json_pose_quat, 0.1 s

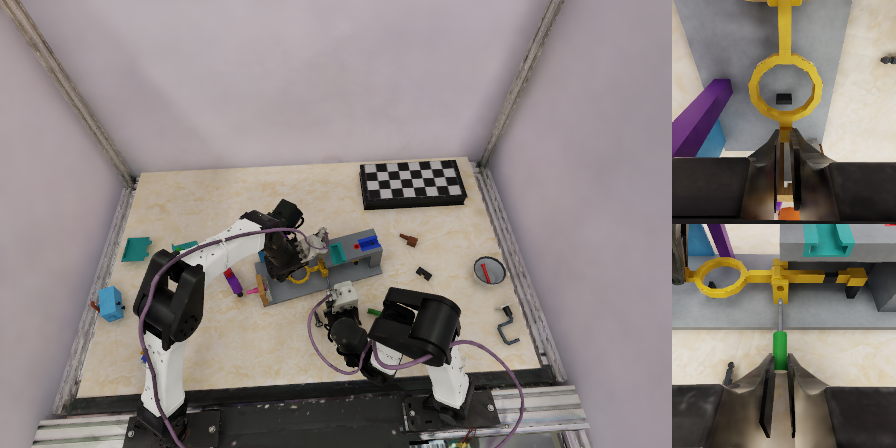R 274 -63 34, 94 22 -25, 23 -97 0, 13. L 348 69 52, 5 -24 -97, -97 -25 1, 12. Camera -131 -43 983, 56 -3 -83, -6 -100 0
{"right": {"position": [0.274, -0.063, 0.034], "rotation": [0.070, -0.785, -0.094, -0.609], "gripper": 0.013}, "left": {"position": [0.348, 0.069, 0.052], "rotation": [0.080, 0.784, -0.609, 0.095], "gripper": 0.012}}

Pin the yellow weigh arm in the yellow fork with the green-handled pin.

{"right": {"rotation": [0.071, -0.785, -0.094, -0.609], "gripper": 0.000}, "left": {"position": [0.351, 0.065, 0.057], "rotation": [0.088, 0.778, -0.611, 0.115], "gripper": 0.000}}
